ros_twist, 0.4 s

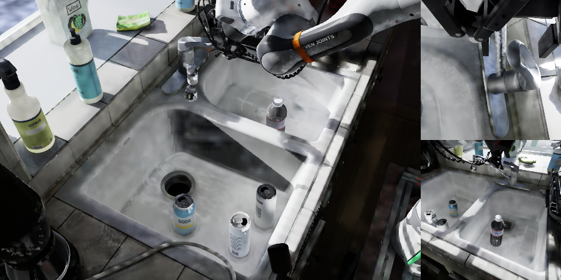R 693 -135 170, 62 -17 -76, 74 -19 65, 60. Camera 248 707 847, 31 -58 -75, -88 -47 0

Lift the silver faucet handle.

twist: {linear: {x: 0.000, y: -0.002, z: -0.002}, angular: {x: 0.00, y: 0.00, z: 0.00}}
gripper: {position: 0.060}
